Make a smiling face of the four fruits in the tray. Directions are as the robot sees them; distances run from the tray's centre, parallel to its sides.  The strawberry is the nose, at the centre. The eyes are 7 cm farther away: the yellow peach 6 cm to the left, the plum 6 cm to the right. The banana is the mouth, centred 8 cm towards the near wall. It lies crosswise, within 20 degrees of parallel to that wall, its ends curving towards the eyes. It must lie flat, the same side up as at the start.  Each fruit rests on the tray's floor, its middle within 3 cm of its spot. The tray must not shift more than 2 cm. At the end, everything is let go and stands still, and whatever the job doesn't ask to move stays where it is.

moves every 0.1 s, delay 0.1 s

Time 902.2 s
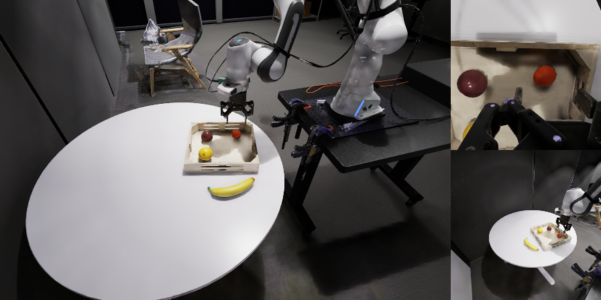C543 R510653458500600500600500504073e583501480

hold
hold
R499502498
R499502499
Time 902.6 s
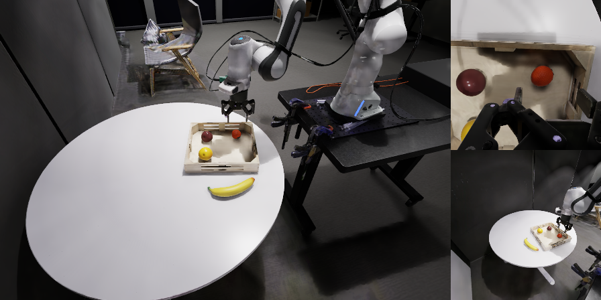C543 R511652459500600500600500504073e584500481

R499502499
R499502499
R499502499
R499502499
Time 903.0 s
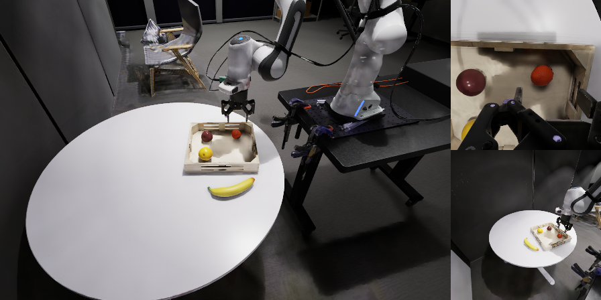C543 R511652459500600500600500504073e584500481

R499502499
R499502499
R499511499
R498520498
R498537498
R496552500
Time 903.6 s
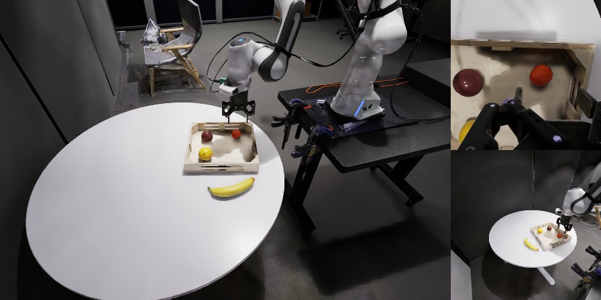C543 R511654458501600499600499504073e582502481

R494555501
R493553502
R491540501503500502500
R490527501503500502500
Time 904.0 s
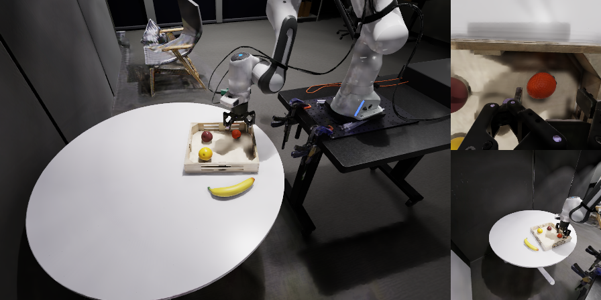C543 R513668458502600497600498504073e575510480

R491515501504501502500
R491507502503501502500
R492503502503501502500
R493502503503501502500
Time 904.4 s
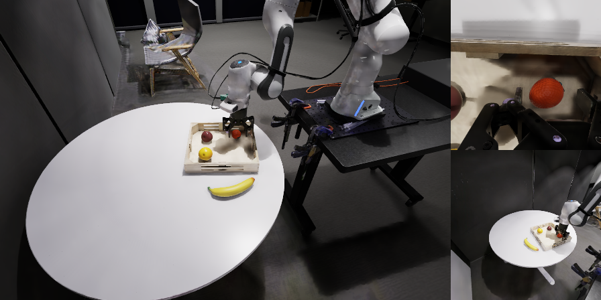C543 R512673457501600497600499504073e572514480

R495502503503501501460
R495503503503501501460
R496503502503501501460
R498503501502500501460
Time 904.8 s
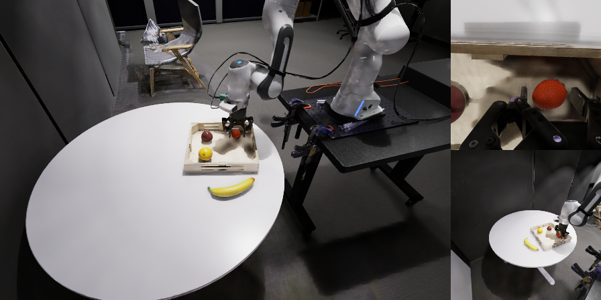C543 R511673458501600499600500504055e572514479

R499502500501500500460
R500502500500500500460
R500496500500500500460
R500490500500500500460
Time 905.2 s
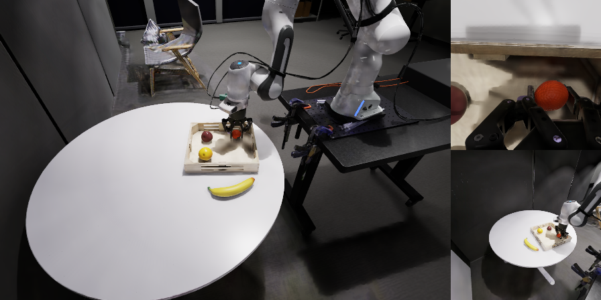C543 R510673458500600500600500504044e572514478

R500482500
R501474500
R502475500
R505478500
